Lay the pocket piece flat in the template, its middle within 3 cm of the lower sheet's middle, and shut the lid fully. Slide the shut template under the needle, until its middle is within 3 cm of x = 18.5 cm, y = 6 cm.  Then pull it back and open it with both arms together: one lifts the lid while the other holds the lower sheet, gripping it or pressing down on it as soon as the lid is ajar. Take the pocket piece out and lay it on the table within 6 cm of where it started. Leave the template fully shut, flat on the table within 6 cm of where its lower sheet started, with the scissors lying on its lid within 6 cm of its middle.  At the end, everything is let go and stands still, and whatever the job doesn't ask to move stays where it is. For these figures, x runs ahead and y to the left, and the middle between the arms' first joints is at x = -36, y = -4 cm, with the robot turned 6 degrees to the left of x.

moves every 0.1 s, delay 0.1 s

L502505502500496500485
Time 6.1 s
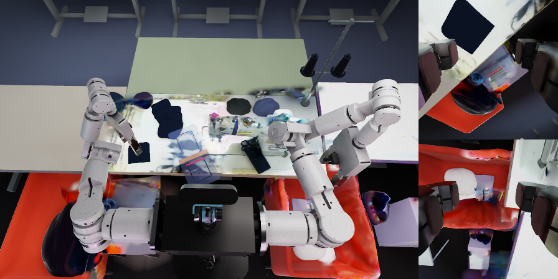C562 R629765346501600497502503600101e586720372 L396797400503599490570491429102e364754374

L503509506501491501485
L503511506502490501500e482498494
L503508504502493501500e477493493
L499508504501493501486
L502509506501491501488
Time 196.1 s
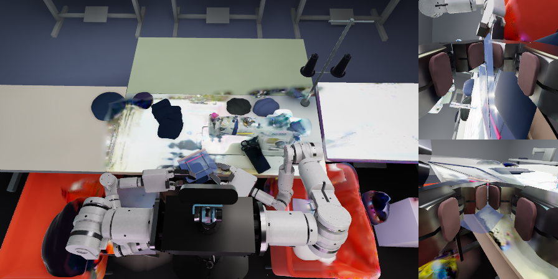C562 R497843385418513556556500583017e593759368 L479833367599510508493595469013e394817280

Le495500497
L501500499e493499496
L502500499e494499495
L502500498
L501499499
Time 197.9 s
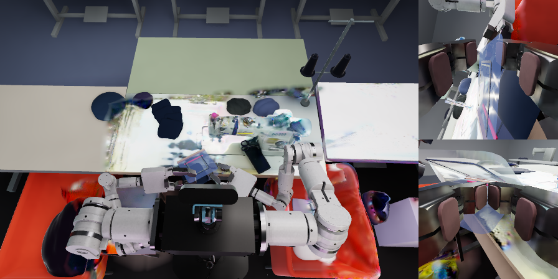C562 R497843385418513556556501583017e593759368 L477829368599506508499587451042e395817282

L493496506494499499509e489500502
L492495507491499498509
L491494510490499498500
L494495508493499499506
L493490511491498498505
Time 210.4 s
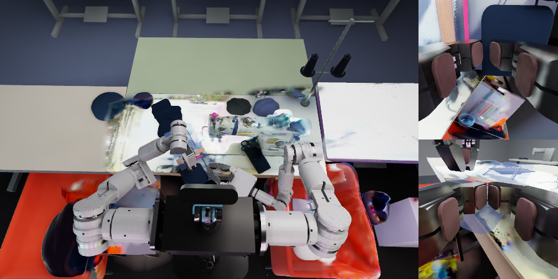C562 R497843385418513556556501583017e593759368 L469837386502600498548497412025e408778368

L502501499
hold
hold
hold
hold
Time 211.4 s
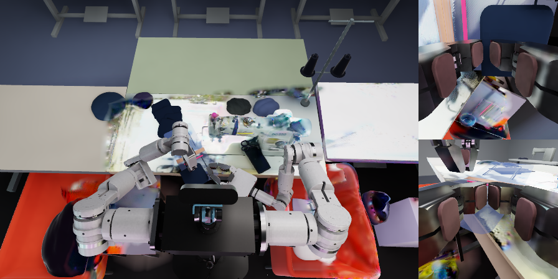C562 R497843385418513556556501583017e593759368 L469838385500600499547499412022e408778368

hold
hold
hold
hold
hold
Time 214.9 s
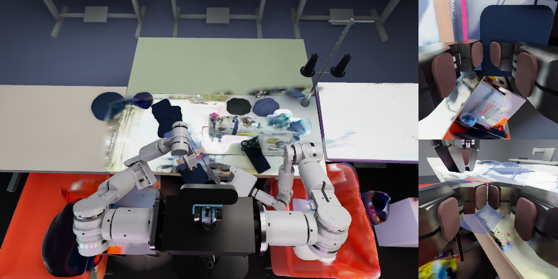C562 R497843385418513556556501583017e593759368 L469838385500600499547499412022e408778368

L499505501500499500500
L499505501
L499505501
L499505500
L499504500500499500500e504507495
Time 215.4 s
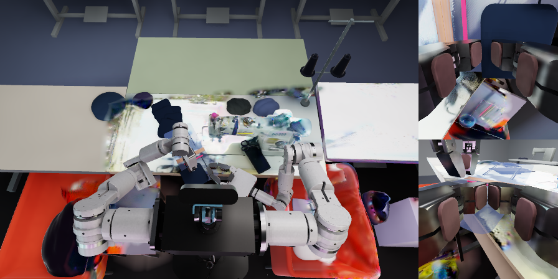C562 R497843385418513556556501583017e593759368 L469840386500600499547499412025e408780367

L499503501e505507494
L500503499
L500503500
L500503500
L500503500
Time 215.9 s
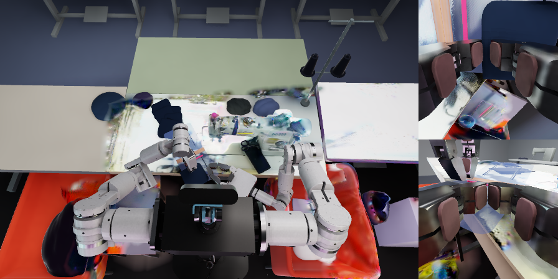C562 R497843385418513556556501583017e593759368 L468842386500600499548499412025e408782366

L500503500
L499502500
L499502500
L500502500e504505496
L500502500e505505495
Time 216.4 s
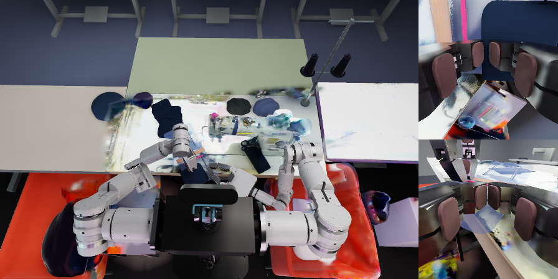C562 R497843385418513556556501583017e593759368 L468843386500600499548500412023e408782365

L501503500
L500503500
L500503500
L500501499
L499500500
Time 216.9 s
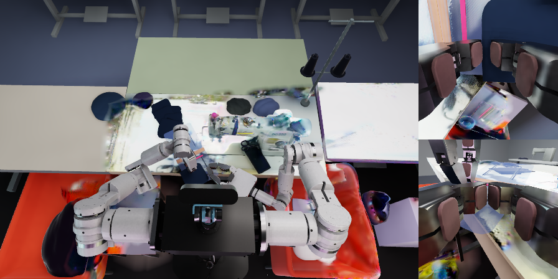C562 R497843385418513556556501583017e593759368 L468844386500600499548499412023e409784364

hold
hold
hold
L500501500
L500502500
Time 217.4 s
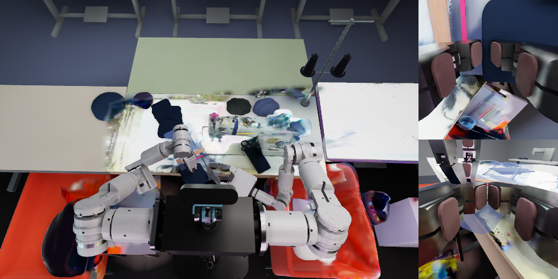C562 R497843385418513556556501583017e593759368 L468844386500600499548499412025e409784364

L500503500500499500493
L500503500500499500493
L500502500
L500502500
hold
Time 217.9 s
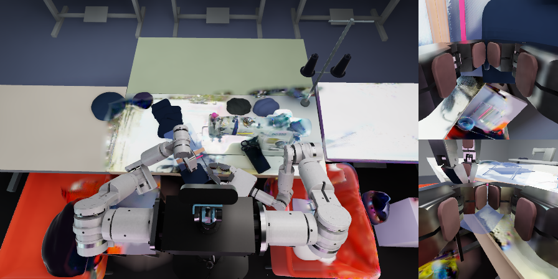C562 R497843385418513556556501583017e593759368 L469845386500600499548499413017e408784363

Le504503497
Le504503497
hold
hold
hold
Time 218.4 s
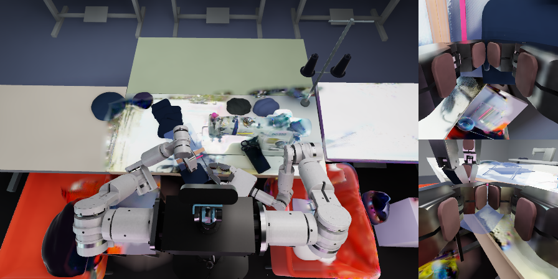C562 R497843385418513556556501583017e593759368 L468846386500600499549499413016e409784363

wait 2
L498488502
L496476504
L498484504
L500495502
hold
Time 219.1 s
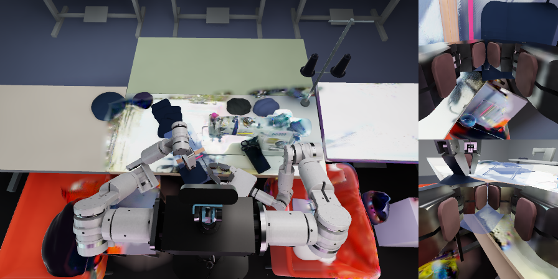C562 R497843385418513556556501583017e593759368 L467840388500600500548500413016e410782365

hold
hold
hold
L496498504500498500500
L492496508500496500500
L491495510501496500500
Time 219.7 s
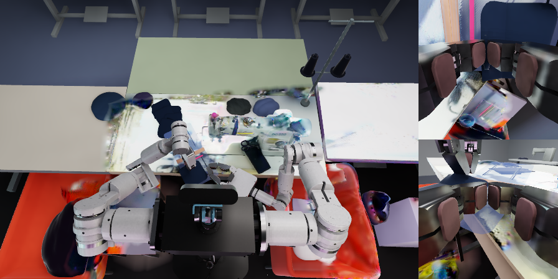C562 R497843385418513556556501583017e593759368 L467839388501600499551499414016e410782365

L491495509501496500500
L491495509500496501500
L491495509500496501500e492492507
L490495509500496500500e489492507
L489495510500496500500
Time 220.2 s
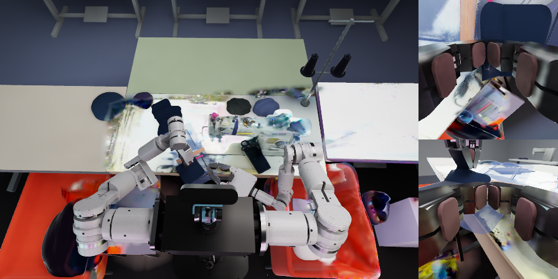C562 R497843385418513556556501583017e593759368 L461837393499600499557500418016e407780367

L490495509500495500500
L490495508500495500500
L489495508500495500500
L489496508500495500500
L488497507500494500500e487494504
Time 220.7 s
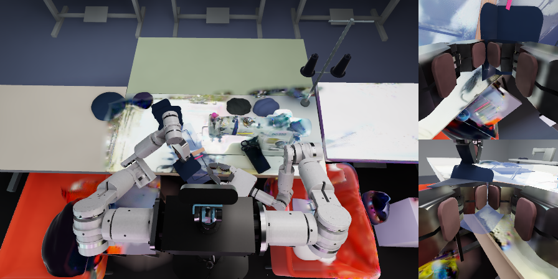C562 R497843385418513556556501583017e593759368 L457835398500600499564499423016e404778369

L488496507500494500500e487494504
L487496508501494500500
L492497505500496500500
L491498504500496500500
L488497505500494500500
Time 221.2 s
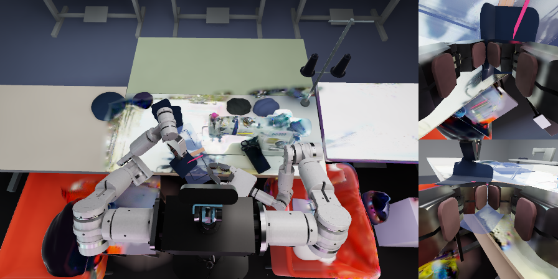C562 R497843385418513556556501583017e593759368 L452833401500600499572499430016e400776370

L487497505500493500500
L487497505500493500500
L487498505500494500500
L489498505500495500500
L488498505500495500500
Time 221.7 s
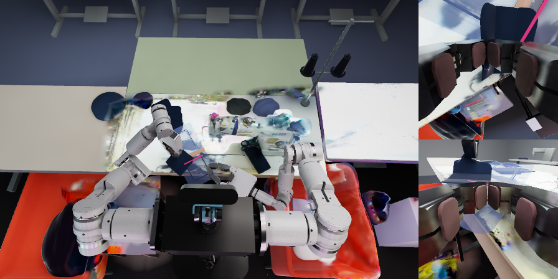C562 R497843385418513556556501583017e593759368 L445832403501600499579499439016e397777370

L487498504500494500500
L487499504500494500500
L487499504500494500500
L486498504500494500500
L486498504500494500500
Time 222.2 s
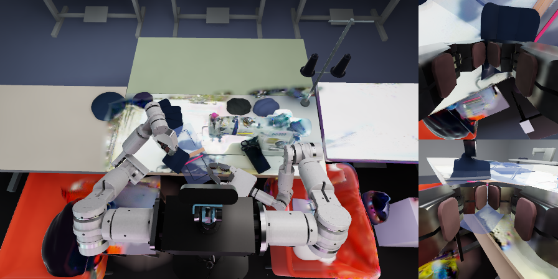C562 R497843385418513556556501583017e593759368 L439831406501600499586499448016e393777370

L486499503500495500500
L486500502500495500500
L486500502500495500500
L486500502500495500500
L486500502500495501500
